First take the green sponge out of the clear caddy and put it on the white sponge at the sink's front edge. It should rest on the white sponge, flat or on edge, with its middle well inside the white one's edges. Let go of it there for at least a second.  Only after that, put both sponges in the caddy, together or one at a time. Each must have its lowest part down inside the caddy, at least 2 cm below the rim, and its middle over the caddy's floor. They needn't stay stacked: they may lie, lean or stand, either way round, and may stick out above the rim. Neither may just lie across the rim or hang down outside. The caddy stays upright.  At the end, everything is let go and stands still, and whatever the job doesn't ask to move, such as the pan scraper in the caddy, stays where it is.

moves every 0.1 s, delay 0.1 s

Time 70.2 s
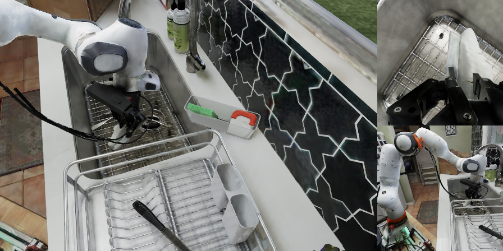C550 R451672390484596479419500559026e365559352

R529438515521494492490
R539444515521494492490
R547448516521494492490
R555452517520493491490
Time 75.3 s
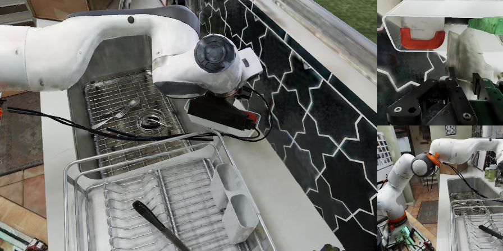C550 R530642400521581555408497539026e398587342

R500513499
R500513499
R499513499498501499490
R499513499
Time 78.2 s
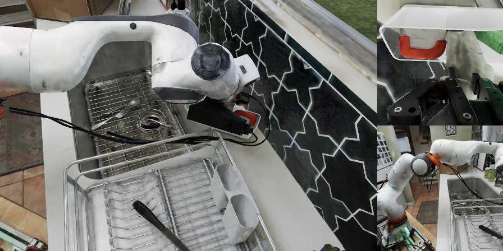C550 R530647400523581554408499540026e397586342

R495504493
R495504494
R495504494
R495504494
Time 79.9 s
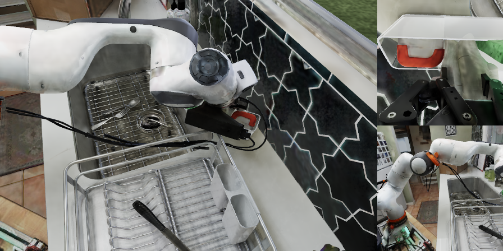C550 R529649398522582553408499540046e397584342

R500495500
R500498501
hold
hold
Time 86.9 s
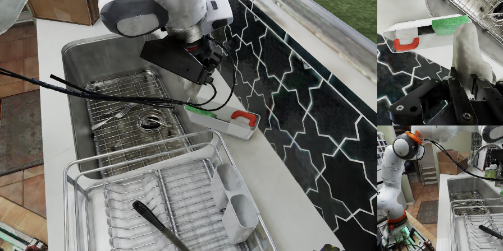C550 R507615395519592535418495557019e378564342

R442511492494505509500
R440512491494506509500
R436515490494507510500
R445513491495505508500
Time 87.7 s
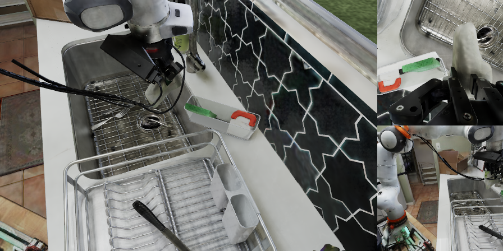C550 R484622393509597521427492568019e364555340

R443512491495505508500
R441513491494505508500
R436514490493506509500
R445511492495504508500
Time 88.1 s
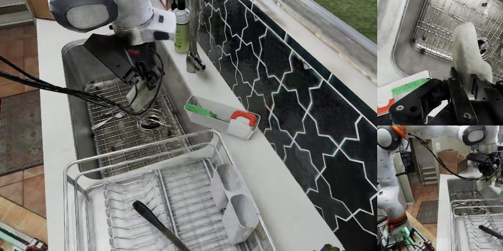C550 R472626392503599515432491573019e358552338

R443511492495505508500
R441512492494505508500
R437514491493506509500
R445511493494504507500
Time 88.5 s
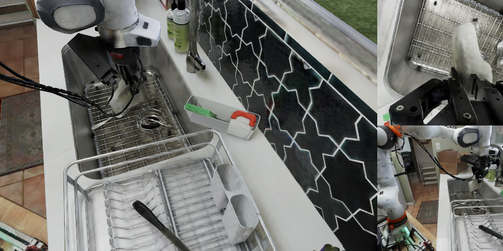C550 R461630391497600509438491578019e353550336

R444510493494505508500
R442511491494505508500
R438513490493506509500
R447510491494504507500
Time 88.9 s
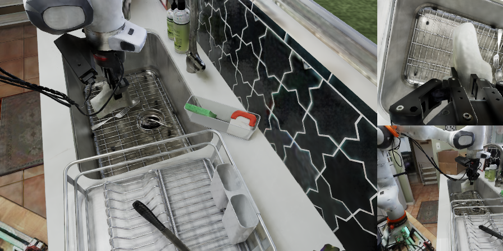C550 R449633391491599503444492582019e349548334

R446510491494505507500
R444510491493505507500
R439512490493506508500
R447509491494504507500
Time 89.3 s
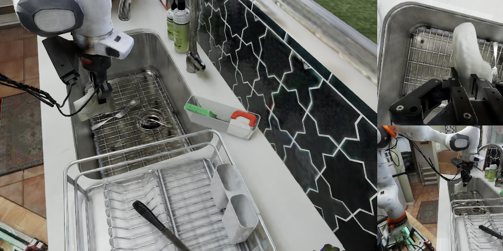C550 R437637390484599498450493586019e346547332

R446509490494504507500
R444510489493505507500
R442511489492506508500
R449509490494505507500
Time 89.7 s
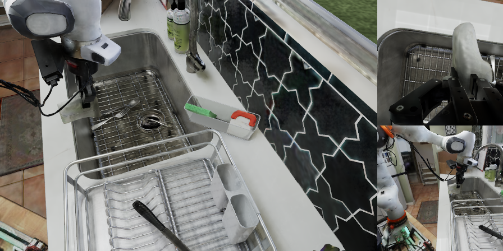C550 R426641389477597494455495589019e343546331

R453508491494504506500
R457506491495503505500
R459505491496503505500
R462503492497502505500
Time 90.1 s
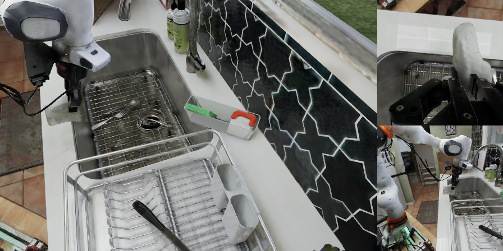C550 R416644388472595489460498592019e341546330

R465502492497502504500
R468501493498502504500
R470501494498502504500
R471500495499502504500
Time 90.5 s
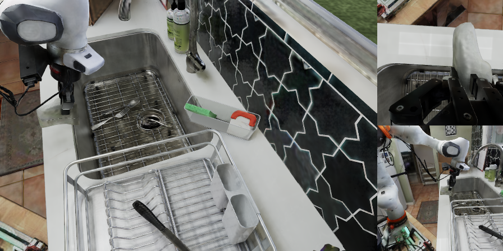C550 R411646387469594487462500593019e339546329

R472500496499501504500
R472500496499501504500
R474499497500501503500
R476498497500501503500
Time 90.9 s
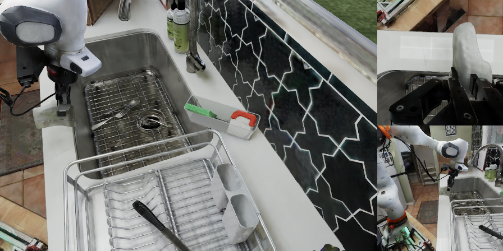C550 R408647387468593486463502593019e339546329

R479497497
R480497497
R481497497
R481497497
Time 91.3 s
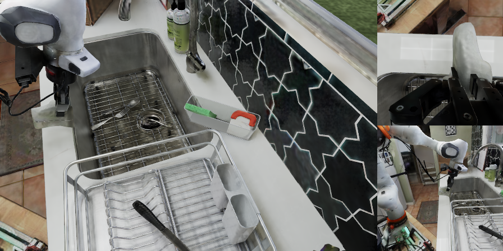C550 R407647387467593485464502593019e338545328

R484497498
R489497498
R494498498
hold
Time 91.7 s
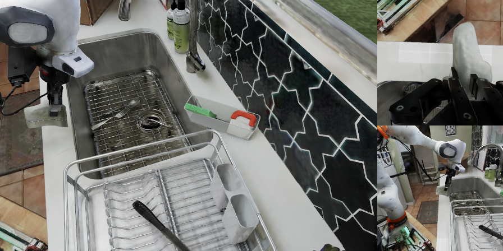C550 R403646386465593486464501593019e336545327

hold
R503501500
R503501501
R503501501
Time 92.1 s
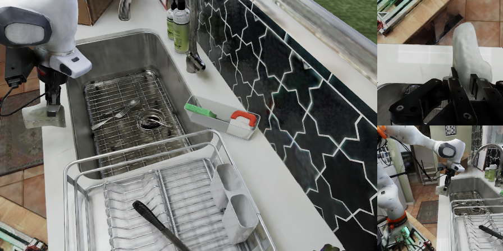C550 R402646386465593486464501593019e335545326

R502501502
R502501502
R502501502
R503501502
R503501501
R503501501
R503501502
R503500502
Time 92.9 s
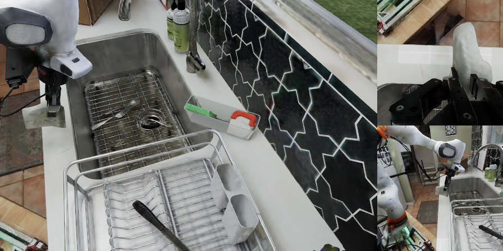C550 R402646386465593486464501593019e335545326

R503499502
R502499501
hold
hold
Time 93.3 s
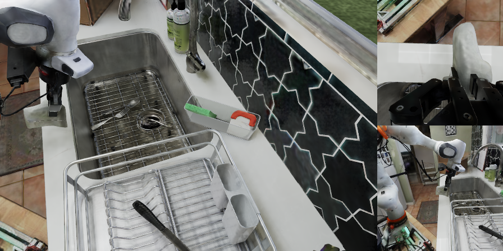C550 R403646386465593486464501593019e336545327

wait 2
R501506500502499497500
R502513501503499494500
R503519501504499491500
R501523499504499489500
R498523496504499489500
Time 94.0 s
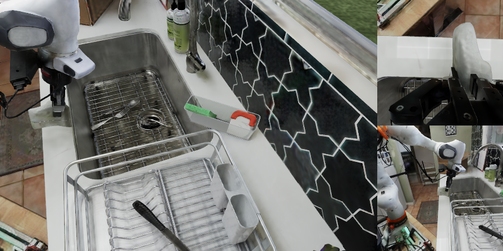C550 R405649388469594489465500594019e336545327

R497520494503499489500
R496515492502499490500
R496509491501499492512
R495505491500500493512
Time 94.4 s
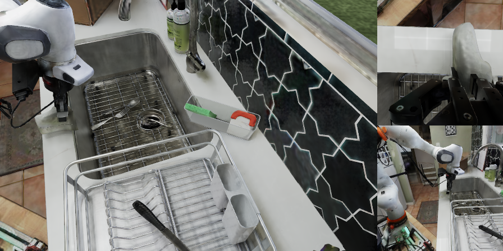C550 R406655389476597492464499593020e334545326

R493504491500500495510
R491504490500500495500
R491503490499500496500
R490504490499500496500
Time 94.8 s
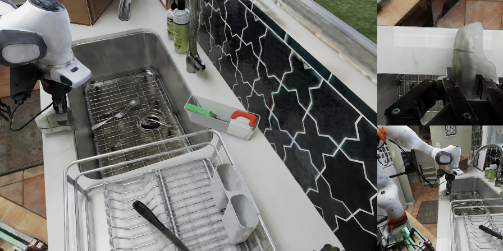C550 R405656388477597493464499593032e333545324

R490505491499500496500
R490505491499500496500
R491504492499500496500
R493502492499500496500
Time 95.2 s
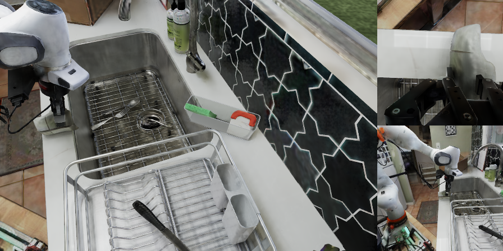C550 R404657388477597493464499593032e332545324

R495501493500500496500
R495500493500501496500
R496500493499501496500
R495500493499500496500
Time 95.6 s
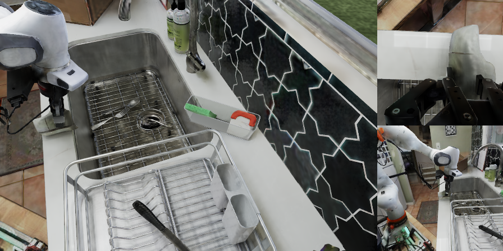C550 R403658387477597493464499593032e332545323

R496500494499500496500
R496500496
R497500499
hold
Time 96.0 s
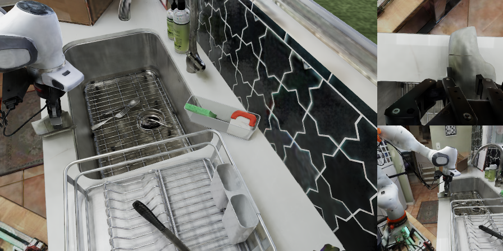C550 R402658386481598492464500593032e329545321

hold
R502501501
R502501501
R502501501
R502501501
R502501501
R502501501
R502501501
R502501501
R502501501
R502500501
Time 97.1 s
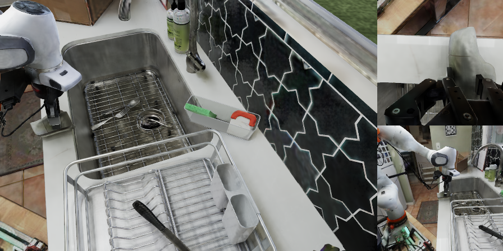C550 R402658386481598492464501593032e329545321

R502499501
R502499501
R501499501
hold
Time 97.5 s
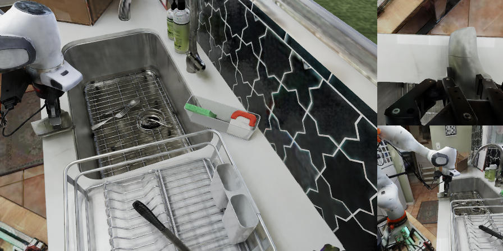C550 R402658386481598492464501593032e329545321

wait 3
R500496499
R500492499
R499492499
R498494499
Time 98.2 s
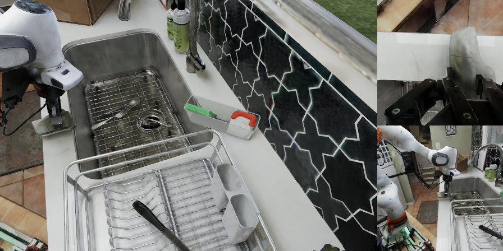C550 R403657386482598492464501593032e329545321

R497496498
R496497497
R496497497
R496497497
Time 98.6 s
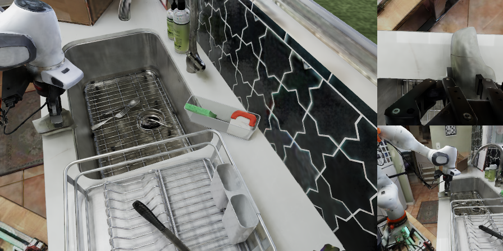C550 R403657387482598492464501593032e329545321

R497497498
R498497498
R498498499
R498498499
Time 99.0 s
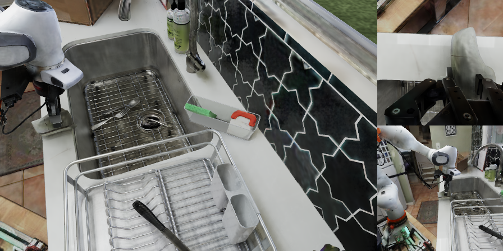C550 R402657386481598492464501593032e329545321

R499498499
hold
hold
hold
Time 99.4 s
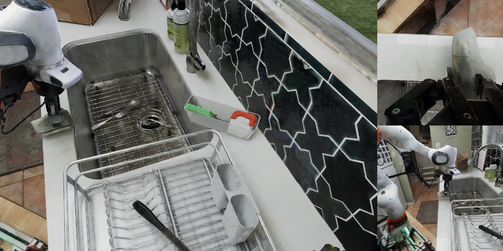C550 R402656386481598492464501593032e329545321

hold
R499502499
R499502499
R499502499
R499502499
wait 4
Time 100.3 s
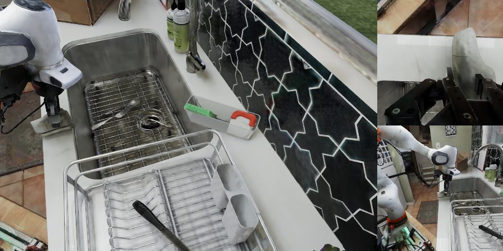C550 R402656386481598492464501593032e329545321

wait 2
R498500500501500500506
R496500500501500500506
R493501499
R491501499
R490501499
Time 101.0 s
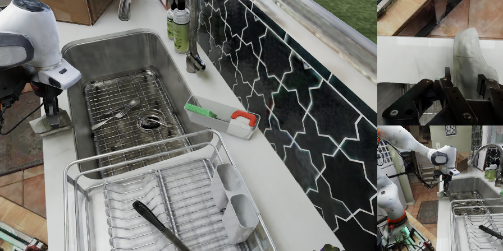C550 R401656385480598491464501593038e328545320

R490501499
R493500500
R496500501
R498500502
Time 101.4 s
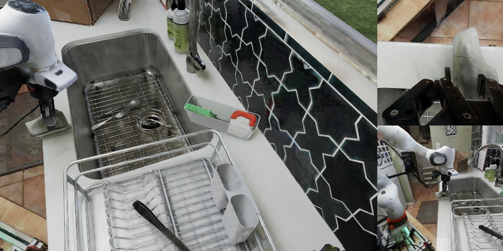C550 R398657384480598491463501593038e327545319

R499500503
R500500503
R500500503
R500500503
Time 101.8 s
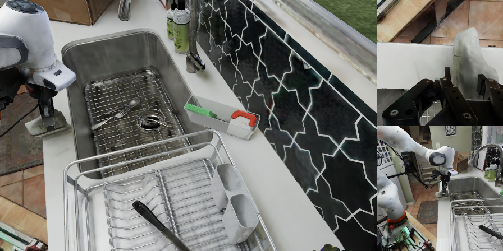C550 R398656384481598492463501593038e326545318

R499500503
R499500502
R498500502
R498500502
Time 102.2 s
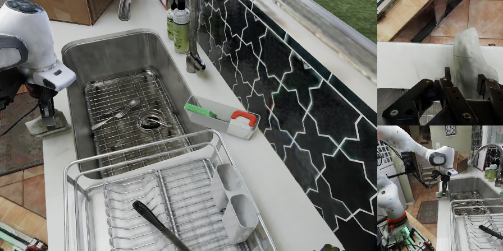C550 R398656384481598492464501593038e326545318

hold
hold
hold
hold
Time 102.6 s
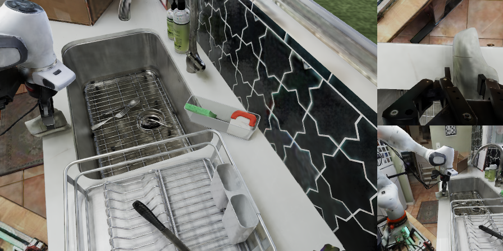C550 R398656385481598492464500593038e326545318

hold
R506497498500500500489
R510494498500500500489
R517493494500500500484
R523493491500500500493
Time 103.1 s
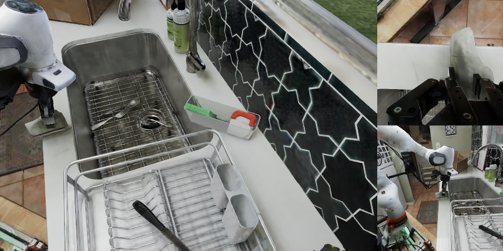C550 R398656385481598493464500593026e326545318

R520496493499499500494
R515500497
R510502503498497501500
R507503508498497501500
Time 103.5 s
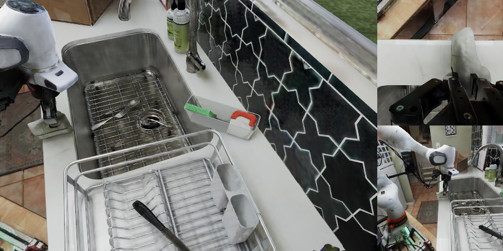C550 R401655384481598494467499594019e326545318

R505505512498497501500
R504507515498497501500
R503510516
R503512516
